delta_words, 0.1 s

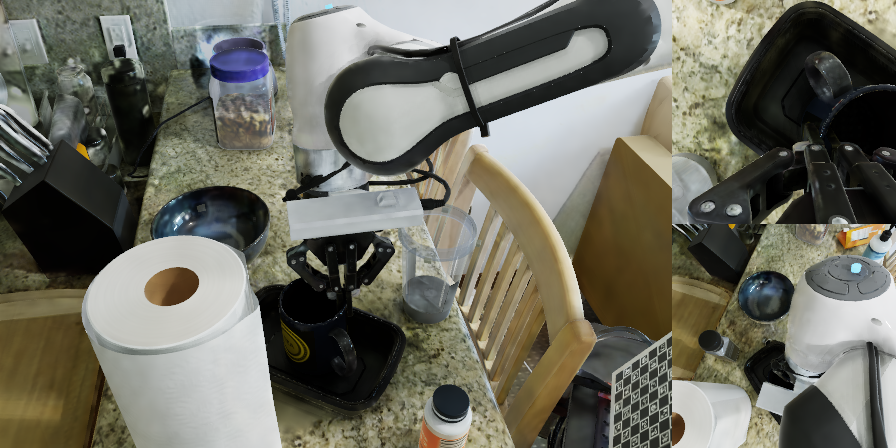R 10 529 487, 7 97 -24, -99 3 -13, 7. Camera 628, 0 63 77, 100 0 0

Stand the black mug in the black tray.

R left 3 down 12 near 5 tipnear 1 ccw 1 tipleft 2 close 6
